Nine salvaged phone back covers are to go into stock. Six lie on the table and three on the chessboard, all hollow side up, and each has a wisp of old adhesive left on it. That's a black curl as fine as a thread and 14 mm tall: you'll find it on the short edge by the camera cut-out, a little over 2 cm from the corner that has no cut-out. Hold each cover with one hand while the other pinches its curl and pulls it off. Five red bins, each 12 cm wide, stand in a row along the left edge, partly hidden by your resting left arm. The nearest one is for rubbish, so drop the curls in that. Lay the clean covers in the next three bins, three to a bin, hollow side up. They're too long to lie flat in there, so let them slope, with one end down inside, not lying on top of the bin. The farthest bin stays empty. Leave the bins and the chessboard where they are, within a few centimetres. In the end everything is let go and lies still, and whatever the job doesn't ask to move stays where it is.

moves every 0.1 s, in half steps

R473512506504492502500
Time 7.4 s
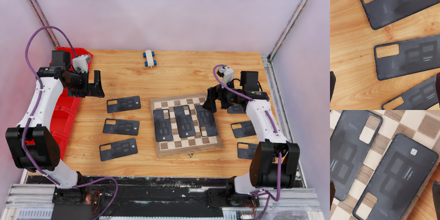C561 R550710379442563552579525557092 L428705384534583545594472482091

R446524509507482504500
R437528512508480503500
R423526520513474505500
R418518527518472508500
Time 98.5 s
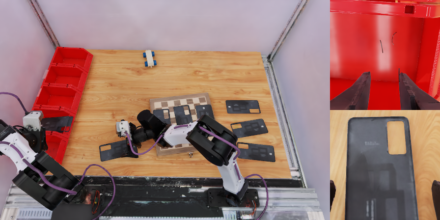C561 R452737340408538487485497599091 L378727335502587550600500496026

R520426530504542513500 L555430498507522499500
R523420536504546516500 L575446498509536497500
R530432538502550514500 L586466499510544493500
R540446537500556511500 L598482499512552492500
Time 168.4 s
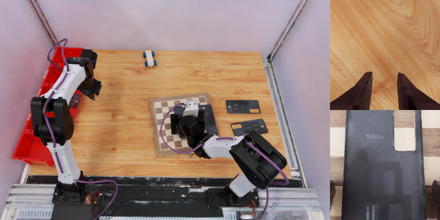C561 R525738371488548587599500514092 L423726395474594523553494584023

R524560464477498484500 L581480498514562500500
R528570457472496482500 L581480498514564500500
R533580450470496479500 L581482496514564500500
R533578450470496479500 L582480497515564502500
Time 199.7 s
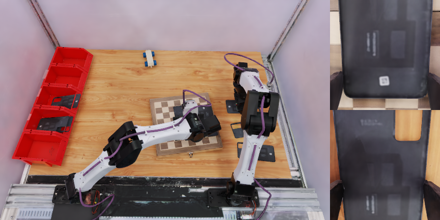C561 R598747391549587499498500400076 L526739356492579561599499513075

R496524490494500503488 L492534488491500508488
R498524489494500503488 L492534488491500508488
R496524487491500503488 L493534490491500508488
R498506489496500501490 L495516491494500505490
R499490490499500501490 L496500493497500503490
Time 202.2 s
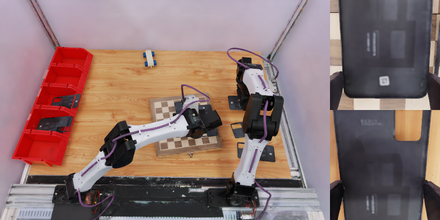C561 R598737391550587503499504400076 L527729356496578562599493514075

R501504499 L494516500
L494516500
L496514498
L499510499
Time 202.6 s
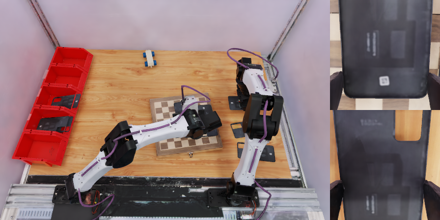C561 R599737391550586502499503400076 L527731356495578562599495514075

L500504500
hold
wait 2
R486490497500492500490 L483484505499494499490
R470478495500484500490 L466470510499488496490
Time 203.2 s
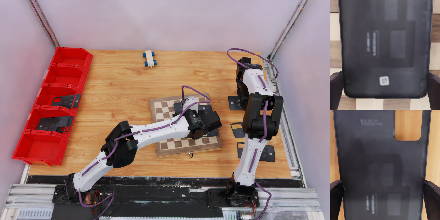C561 R599737391550586502499503400076 L526732357494578562599496514075

R452468490501474499490 L443454515499480496490
R433460486503464500490 L423434520497474491490
R424446486506460500490 L419406521500470486490
R425442493510460499490 L416394521502468482490
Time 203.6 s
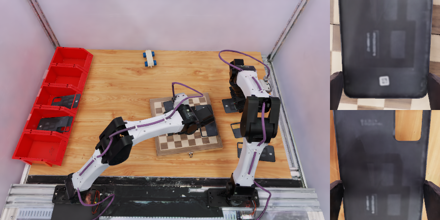C561 R590734388550586507514500401076 L516729360487579560597498524075

R425450496511460500490 L416402518501468480490
R424462492508460500490 L410420515499468484490
R421474489507460502490 L405440515496468487490
R418476492507460502490 L405450512495470486490
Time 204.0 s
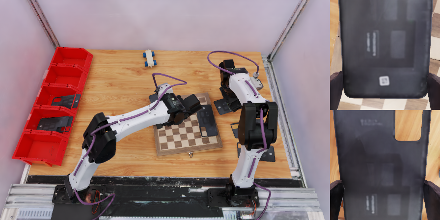C561 R579731386549586517532501405076 L503721365481579558592494538075

R417478490508460503490 L406454511495470486490
R415480491508458503490 L408456510495470483490
R414482490508458503490 L412458511496470481490
R413482491508460506490 L411464510496472481490
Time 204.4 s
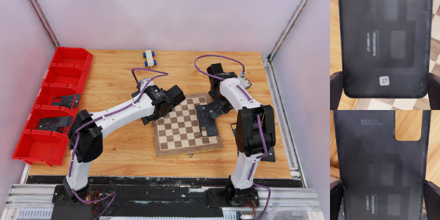C561 R568730384545585526550500413076 L487718369474580554585493551075

R411484493508460506490 L413468510498472480490
R410484491508460506490 L418468511498472477490
R408486490508458509490 L422468513498472477490
R407486488508458509490 L424468516498472477490
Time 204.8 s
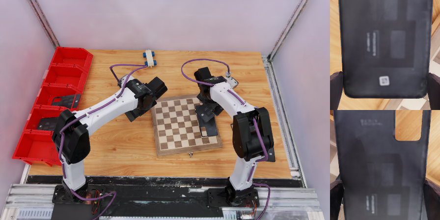C561 R556730382540585535565500424076 L472716372469582549577491563075

R407484488508458509490 L424470516499474479490
R407484488508460509490 L423474514499474479490
R406486487507458510490 L422474513501474480490
R404486485507458510490 L423472514501476480490
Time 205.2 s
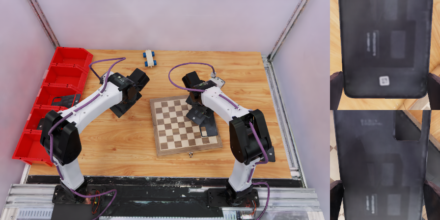C561 R544730380534584542578500438076 L458714377466584543566489574075

R406486484505458511490 L426472514501476480490
R404486485505458511490 L425474513501478480490
R404484485505458511490 L425474513499478482490
R403486484504458510490 L425474513499480482490
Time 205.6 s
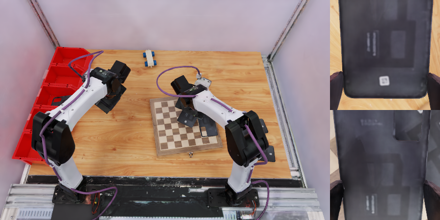C561 R532730378525584548589500453076 L443713381463585537553487584075

R402486483504458510490 L426474514501480483490
R400486484504458510490 L427472513501480483490
R399488488505458511490 L429468515502480482490
R397488492505458511490 L429466517503480480490
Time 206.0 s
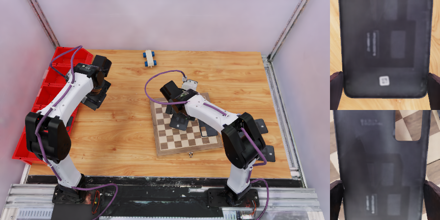C561 R521730374516584552596499471076 L428713383461587530541487591075

R393488494505456511490 L430462522505480482490
R391488495504456510490 L430464524505480482490
R412488500502466511490 L460470516503490486490
R412486500504466513490 L458484514500488486490
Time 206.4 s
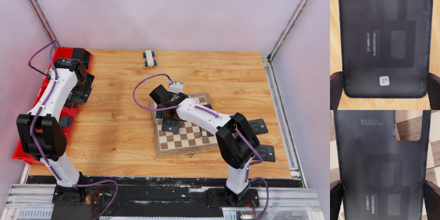C561 R510730372508584554599499487076 L415709387461588527528483594075

R410486497504466513490 L456494514498488486490
R396486494504460513490 L438496522496482484490
R377486489504454513490 L428496523499480484490
R372486486502450511490 L434498520499480484490
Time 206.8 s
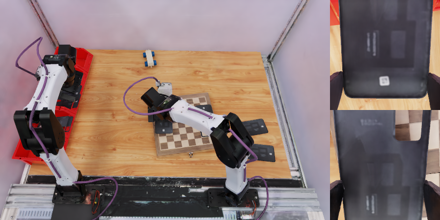C561 R500731370499584554600498504076 L403711390461590521517484597075

R387486488501456513490 L456498514500486486490
R386484486501454513490 L470496515500490486490
R386484483501454513490 L480496513502494487490
R392484486502456514490 L487494512502496487490
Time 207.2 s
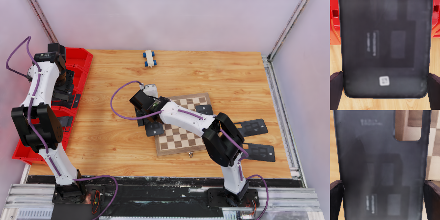C561 R487731368490584553597498522076 L396712392462591517509485598075

R383484480501454513490 L497492508503498489490
R382486479501452513490 L505488506503500492490
R387482482501456513490 L511486506503502492490
R388486476500452511490 L513486505503502492490
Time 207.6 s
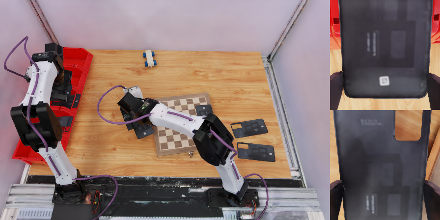C561 R473731366479584550592499540076 L394713392462591517508485599075

R388486474500452511490 L514486506503502492490
R395486475500454511490 L513488505503502492490
R395496470498454507490 L513490505503502492490
R395506467496454504490 L508494503502502493490
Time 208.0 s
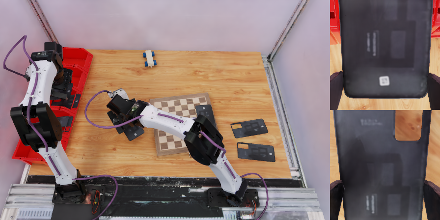C561 R460732364470583546583499556076 L395711393465592518508484598075

R392510467496456504490 L506498500
R419508469494464505490
R439516470493472504490
R451516474491478503490
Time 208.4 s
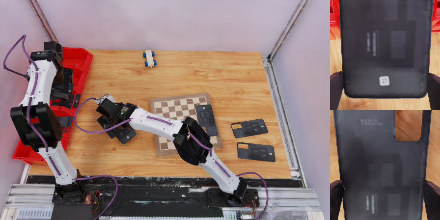C561 R451736362467585541575497566076 L396711393467592518509484598075

R445514483494482505490 L496500498
R448516480494482505490
R456516476493484504490
R460508477494486505490
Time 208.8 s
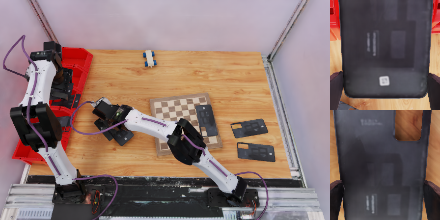C561 R448741361468587538572496569076 L396711393467592518508484598075

R461502482494488508490
R465500483494490508490
R465502483494490508490
R465502483494490508490
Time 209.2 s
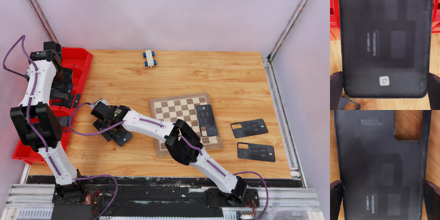C561 R446743361469587537571496570076 L396711393467592518508484598075

R467502482494490508490
R468496481494492508490
R469490482495492510490
R469486482495492510490
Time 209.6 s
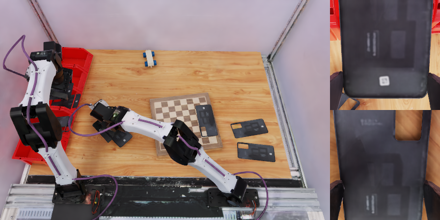C561 R446745361469588537571495570076 L396711393467592518508484598075

R471488483495492510490
R472486485497492511490
R474490486497492511490
R481492491497494508490
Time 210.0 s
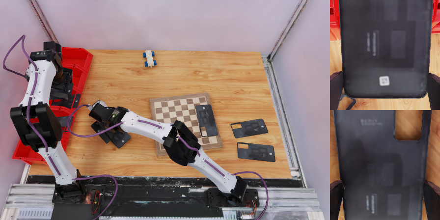C561 R444744359467588535570498572076 L396711393467592518508484598075

R486492497500496506490
R491494503
R494492505
R494492505
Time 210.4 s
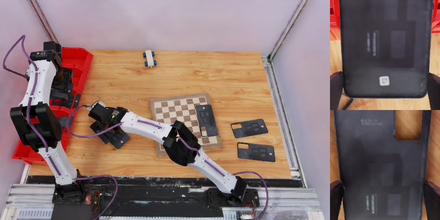C561 R443744358465588534569499573076 L396711393467592518508484598075

R497494506
R498496504
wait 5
L500516503496500501490
L500532506492500500490
